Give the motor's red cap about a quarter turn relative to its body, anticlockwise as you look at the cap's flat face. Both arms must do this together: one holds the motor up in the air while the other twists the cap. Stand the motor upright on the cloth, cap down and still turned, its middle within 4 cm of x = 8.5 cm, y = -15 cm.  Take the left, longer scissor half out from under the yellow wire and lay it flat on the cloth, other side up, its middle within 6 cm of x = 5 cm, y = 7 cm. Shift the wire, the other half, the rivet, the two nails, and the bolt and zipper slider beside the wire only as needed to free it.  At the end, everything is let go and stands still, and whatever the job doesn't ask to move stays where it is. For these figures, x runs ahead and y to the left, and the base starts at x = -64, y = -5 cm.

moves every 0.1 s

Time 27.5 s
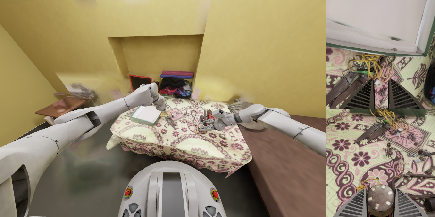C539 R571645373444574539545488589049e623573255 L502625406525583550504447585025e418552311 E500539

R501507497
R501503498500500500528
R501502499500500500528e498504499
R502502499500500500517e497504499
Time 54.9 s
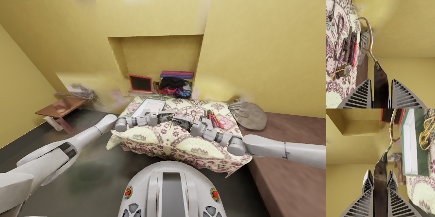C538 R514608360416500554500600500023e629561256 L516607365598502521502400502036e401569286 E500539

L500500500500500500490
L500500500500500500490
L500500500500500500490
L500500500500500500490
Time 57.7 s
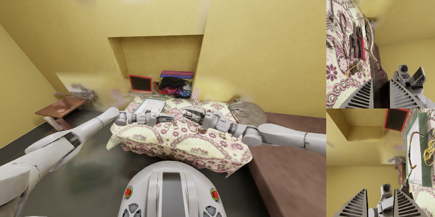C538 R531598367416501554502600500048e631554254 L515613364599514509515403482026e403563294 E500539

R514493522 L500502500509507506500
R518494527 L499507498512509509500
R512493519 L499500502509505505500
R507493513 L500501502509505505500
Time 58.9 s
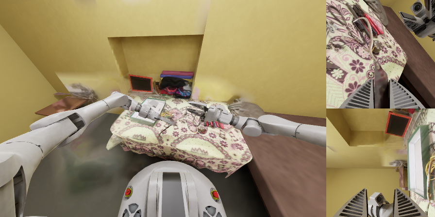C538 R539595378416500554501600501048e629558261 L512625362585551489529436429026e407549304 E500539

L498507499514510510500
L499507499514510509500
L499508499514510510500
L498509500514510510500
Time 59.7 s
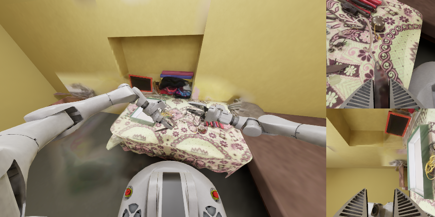C538 R539595378415500553501600500048e629558261 L509633361563577493517478404026e407543306 E500539

L499510496513510509500
L500510497512509509500
L499508500511508508500
L499511500509506506500
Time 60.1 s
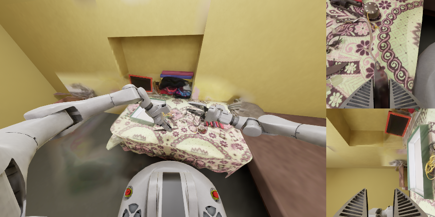C538 R539595378415500553501600500048e629558261 L508637360553585499506495400026e407542307 E500539

L500514500507505505500
L500518500504503503500
L502517501
L502517500
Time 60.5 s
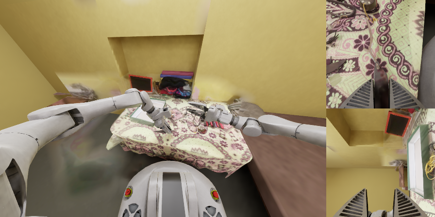C538 R539595378415500553501600500048e629558261 L508642361550587502503500400026e408543307 E500539

L501514499
Re499505498 L501511500
Re499505498 L501510500
R499508496 L501509500
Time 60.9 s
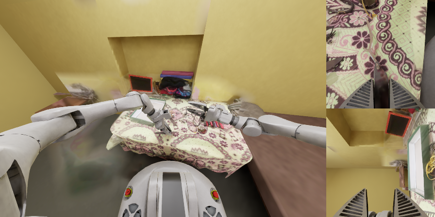C538 R539596377415501553501600500048e629559260 L508647360550587502503500400026e409546307 E500539

L500508500
R500495502 L500507501
R500496502 L501507500
L501507500
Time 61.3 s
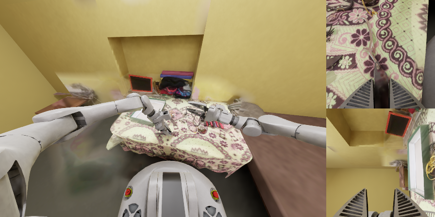C538 R539595378416500554501600501048e629559260 L508649360550587501503500400026e409547307 E500539

L501507500
L501505500501500500522
L501503500501500500522
L500502500500500500513
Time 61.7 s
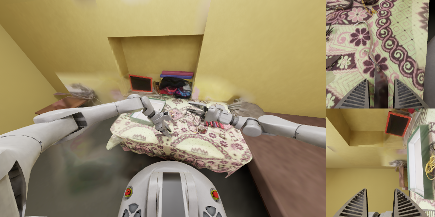C538 R539595378416500554501600500048e629559260 L508650360550587502503501400046e410547307 E500539

hold
hold
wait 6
L500493500
L500486500
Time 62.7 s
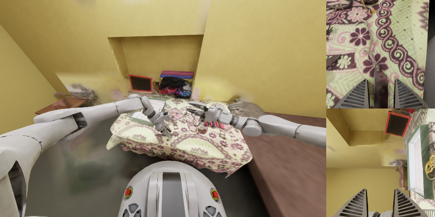C538 R539595378415500553501600500048e629559260 L508650360550587502502501400047e409546307 E500539

L499474502
L498466504
L496460509
L495457513
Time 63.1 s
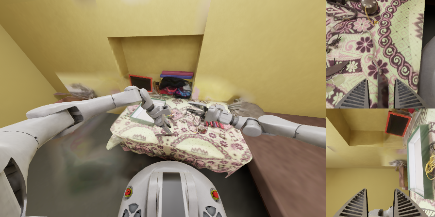C538 R539595378415500553501600500048e629559260 L508639362550587501502500400047e408542308 E500539

L494458515
L494460515
L495468512
L497475510e500491501
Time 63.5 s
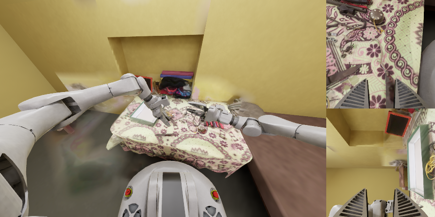C538 R539595378415500553501600500048e629559260 L505624367550587502502501400047e408534309 E500539

L499486505
L500495502
hold
L499498500
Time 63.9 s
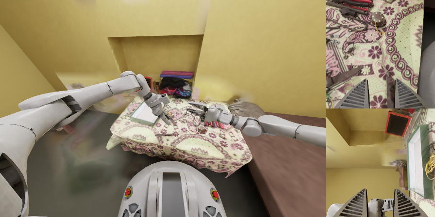C538 R539595378415500553501600500048e629559260 L506622368550587502502501400047e408534309 E500539

L499498500
L499498500
hold
hold
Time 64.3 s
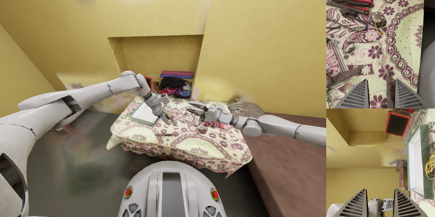C538 R539595378415500553501600500048e629559260 L505622368550587502503501400047e408534309 E500539

hold
hold
hold
hold
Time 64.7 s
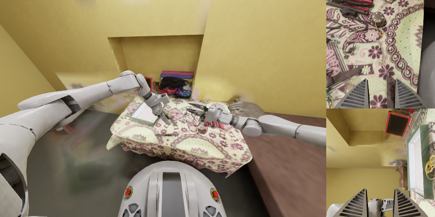C538 R539595378415500553501600500048e629559260 L505622368550587502503501400047e408534309 E500539

hold
hold
hold
hold
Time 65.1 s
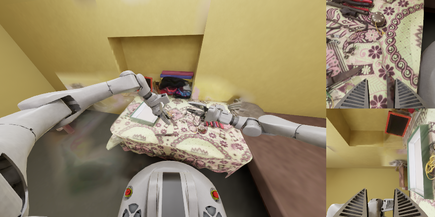C538 R539595378415500553501600500048e629559260 L505622368550587502503501400047e408534309 E500539

done
